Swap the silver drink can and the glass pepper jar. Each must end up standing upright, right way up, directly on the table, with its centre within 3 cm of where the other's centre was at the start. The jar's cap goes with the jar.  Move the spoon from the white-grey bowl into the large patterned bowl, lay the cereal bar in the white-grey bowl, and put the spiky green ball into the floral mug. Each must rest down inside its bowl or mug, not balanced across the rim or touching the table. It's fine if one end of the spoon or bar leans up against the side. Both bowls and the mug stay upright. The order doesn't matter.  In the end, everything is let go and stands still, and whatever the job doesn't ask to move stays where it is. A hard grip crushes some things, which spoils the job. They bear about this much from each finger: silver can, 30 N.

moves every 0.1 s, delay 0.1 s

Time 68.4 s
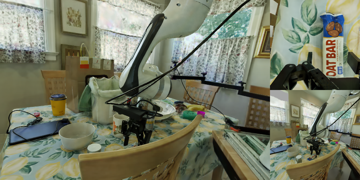C512 R502594384487598483424501565066e561437351

R496508504
R497507503
R499505502
R500504501500499500460
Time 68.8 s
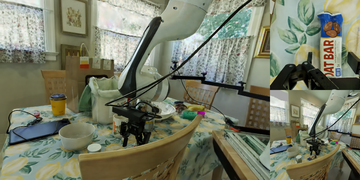C512 R501596385486598483423500564066e559439352

R500502500500500500460
R500500499500500500460
R500499499500500500460
R501498500500500500460
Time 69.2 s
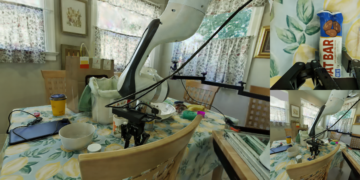C512 R500596385486598483423500564039e559439352

R501499499500500500461
R501499499500500500461
R501499499500500500461
R501498499
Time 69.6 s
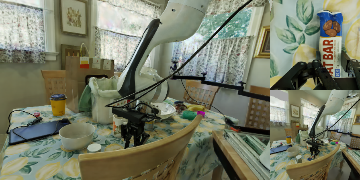C512 R500596385486598483423500564039e560438352

R501499499
R501499499
R501499499
R501492499
R501485499
R498464499
R496445499
R489430495502493499490
R483422490503486499490
R471434486508475499490
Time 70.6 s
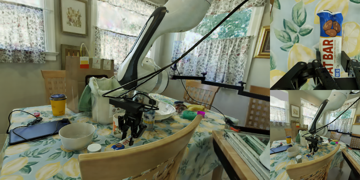C512 R494582387485598486419496558039e564433349

R463449484512466499490
R453469488515461499490
R445483493517458499490
R440491504518455498490
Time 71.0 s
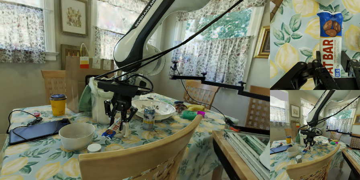C512 R481567382486599494404488524039e569429345

R436496513520454498490
R435499523520454498490
R434500528521453498490
R435500534521453498490
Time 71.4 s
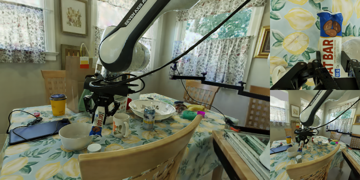C512 R463564385484599506404486476039e563434344

R436499538521453498490
R442501538519456499490
R447503536518459500490
R458508529513471500490
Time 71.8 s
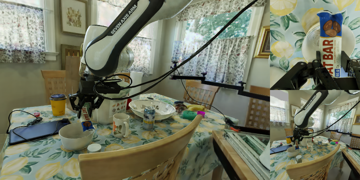C512 R447562394478596516425494435039e556442346

R467512522509483499490
R478511513505491499490
R484508508504495499490
R490505504503497499490
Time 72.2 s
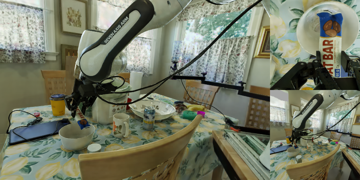C512 R440565399476595518434498425039e553447349

R493502504503498499490
R495501504502498498490
R496501504502498498490
R497502504
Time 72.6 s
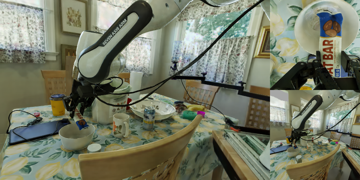C512 R439565399475595519435499424039e552449350

R499503503
R500502501
hold
hold
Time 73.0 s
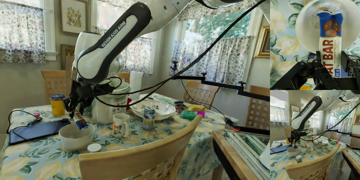C512 R438566400477595520436500423039e551450350

hold
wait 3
R501505499
R500510498
R500524498
